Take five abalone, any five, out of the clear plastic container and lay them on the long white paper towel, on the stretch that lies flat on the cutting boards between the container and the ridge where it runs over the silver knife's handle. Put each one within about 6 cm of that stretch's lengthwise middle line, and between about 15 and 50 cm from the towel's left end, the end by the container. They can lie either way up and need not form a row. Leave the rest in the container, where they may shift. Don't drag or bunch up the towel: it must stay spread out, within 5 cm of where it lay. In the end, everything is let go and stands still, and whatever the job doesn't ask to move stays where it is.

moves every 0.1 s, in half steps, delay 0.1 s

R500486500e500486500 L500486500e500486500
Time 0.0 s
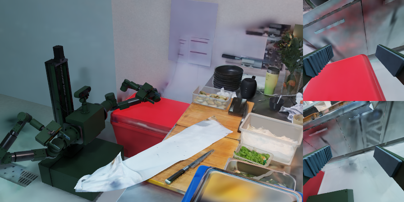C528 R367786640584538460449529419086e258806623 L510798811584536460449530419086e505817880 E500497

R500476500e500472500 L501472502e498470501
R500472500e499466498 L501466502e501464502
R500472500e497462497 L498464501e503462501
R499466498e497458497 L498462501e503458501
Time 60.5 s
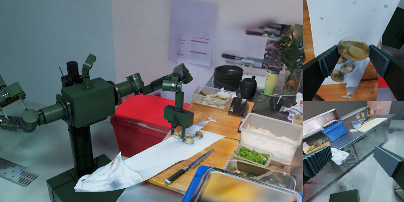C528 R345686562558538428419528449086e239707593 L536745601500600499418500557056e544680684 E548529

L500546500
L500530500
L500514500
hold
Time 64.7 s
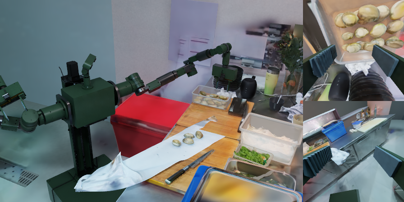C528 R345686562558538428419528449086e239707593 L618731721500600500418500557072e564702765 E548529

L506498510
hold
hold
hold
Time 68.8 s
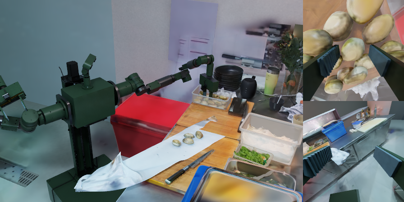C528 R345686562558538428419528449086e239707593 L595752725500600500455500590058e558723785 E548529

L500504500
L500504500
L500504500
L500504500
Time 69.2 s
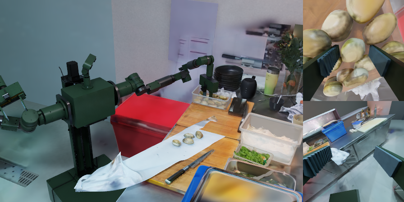C528 R345686562558538428419528449086e239707593 L595753725500600500455500590058e558723786 E548529

L500506500
L500506500
hold
hold
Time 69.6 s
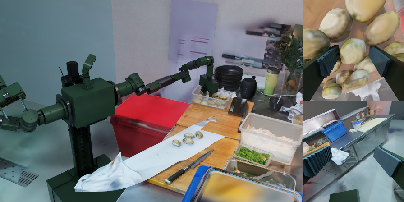C528 R345686562558538428419528449086e239707593 L595754725500600500455500590058e558724786 E548529

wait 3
L500500500500502500494
L500500500500502500494
L500498500500500500488
L500498500500500500488
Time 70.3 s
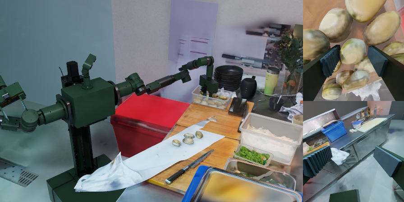C528 R345686562558538428419528449086e239707593 L595755725500600500456500590050e558724786 E548529

L500500500500500500488
L500500500500500500488
L500498500500500500488
L500500500500500500494
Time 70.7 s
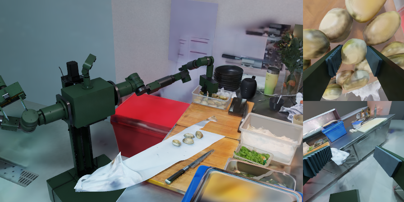C528 R345686562558538428419528449086e239707593 L595755725500600500456500590044e558724786 E548529

L500500500500500500494
L500498500500500500494
L500500500500500500504
hold
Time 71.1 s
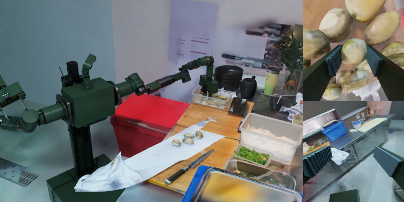C528 R345686562558538428419528449086e239707593 L595755725500600500456500590044e558723786 E548529

hold
L500472500
L500446500
L500414498
L500394498
L491384476
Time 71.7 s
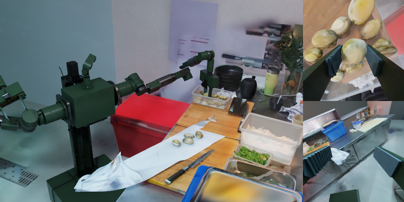C528 R345686562558538428419528449086e239707593 L595742726500600500455500589044e559717782 E548529

L480384455
L463426419
L448464388
L444492378
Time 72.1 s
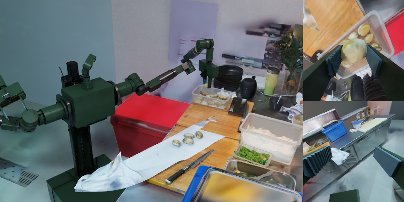C528 R345686562558538428419528449086e239707593 L589723713500600499455501589044e560700772 E548529

L444504380e498436442
L442508378e496436434
L444504380
L444508378
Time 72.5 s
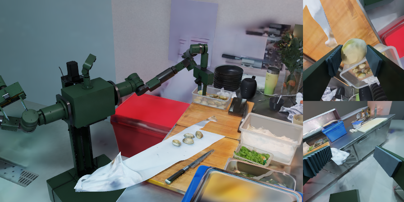C528 R345686562558538428419528449086e239707593 L577723687500600499455501590044e560688759 E548529

L444508380
L442508376
L442508380
L442510380e488480388
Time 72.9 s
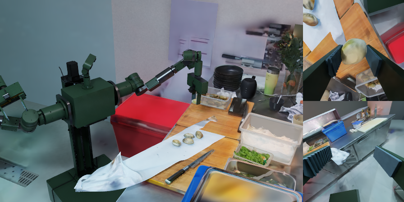C528 R345686561558538428419528449086e239707593 L565725661500600500456501590044e558678739 E548529

L444510378e484488382
L442512376
L442510376
L440510376
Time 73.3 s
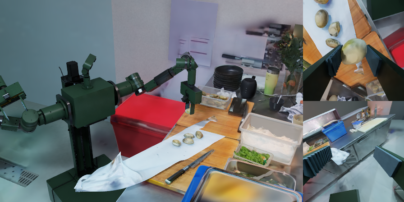C528 R345686561559538428419528449086e239707592 L553727635500600500456501590044e554674715 E548529

L440510378
L442516378e450518374
L442520378e444530372
L444540386
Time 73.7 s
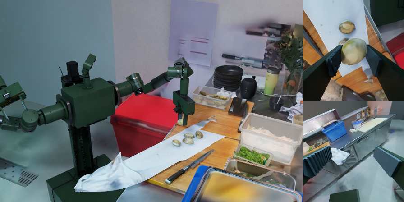C528 R345686561559538428419528449086e239707592 L541729608500600499456501590044e543675690 E548529

L447556394
L462570425
L474582453
L489574478
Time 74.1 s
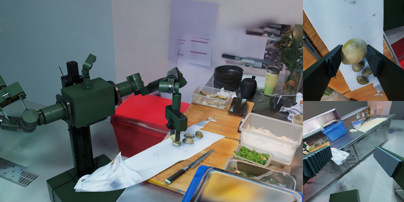C528 R345686562558538428419528449086e239707593 L531741589500600499457501590044e534682671 E548529

L496562494e520538493
L500544500e518532497
L502530500
L500514500
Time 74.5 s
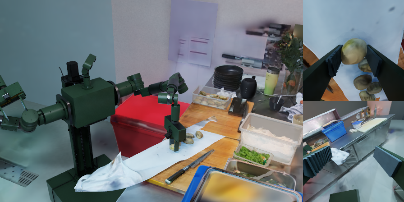C528 R345686562558538428419528449086e239707593 L530753587500600500457500590044e537688669 E548529

hold
hold
hold
L500500500500502500516
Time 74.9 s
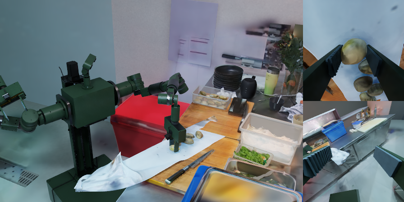C528 R345686562558538428419528449086e239707593 L530754587500600500457500590044e537689669 E548529

L500500500500502500516
L500500500500500500506
hold
hold
